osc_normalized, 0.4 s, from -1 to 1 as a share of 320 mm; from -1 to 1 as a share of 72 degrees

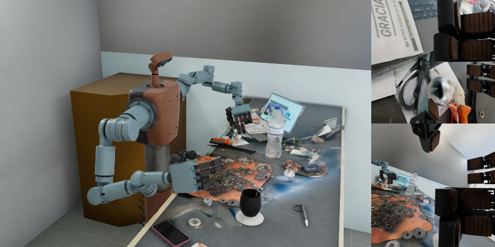R 423 -479 253, 20 98 0, -97 20 15, 70, tips -74 -65 114, -91 -146 119, -68 -159 116, -14 -81 61, 5 -92 52. L 374 345 71, 11 9 -99, 64 -77 0, 69, tips -74 69 111, -87 149 116, -63 160 113, -12 83 61, 8 92 54. Base. Head -6 49. Camera 770 -1669 850, -32 88 -34, 94 34 0

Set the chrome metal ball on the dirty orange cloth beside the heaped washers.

[0.000, 0.000, 0.000, 0.000, 0.000, 0.000, 0.01, 0.000, 0.000, 0.000, 0.000, 0.000, 0.000, 0.000, 0.000, 0.000, 0.000, 0.000, 0.000, 0.000, 0.000, 0.000, -0.019, 0.009, -0.061, 0.002, -0.006, -0.003, 0.04, 0.000, 0.000, 0.000, 0.000, 0.000, 0.000, 0.000, 0.000, 0.000, 0.000, 0.000, 0.000, 0.000, 0.000, 0.000, 0.000, 0.000, 0.000, 0.000, 0.000]
